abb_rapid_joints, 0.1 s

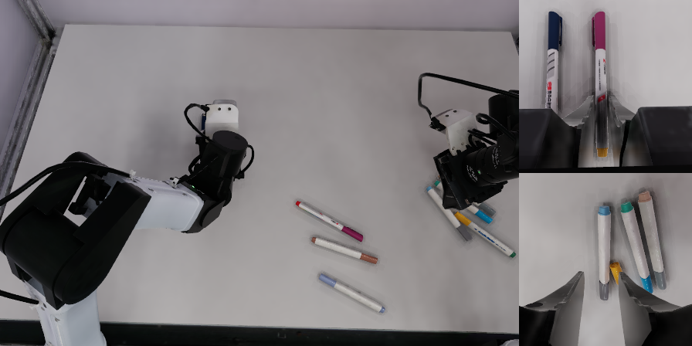R joints -3 93 60 -41 -10 -30, 312 -305 64, 28 17 -94, 50 -87 -1, 31. L joints -33 112 47 31 -29 -17, 418 123 22, 88 1 -48, 1 -100 0, 10. Camera -21 40 780, 46 1 -89, 3 -100 0
T_ROB_R: MoveAbsJ [-2.9,93.1,60.0,-40.9,-10.2,-30.3], vmax, fine, tool0;
T_ROB_R: g_MoveTo 31.0;
T_ROB_L: MoveAbsJ [-33.1,112.1,47.3,31.3,-29.3,-17.0], vmax, fine, tool0;
T_ROB_L: g_MoveTo 9.9;

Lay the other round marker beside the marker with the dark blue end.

T_ROB_R: g_MoveTo 31.8;
T_ROB_L: MoveAbsJ [-33.0,112.2,46.5,31.8,-30.0,-16.9], vmax, fine, tool0;
T_ROB_L: g_MoveTo 29.6;
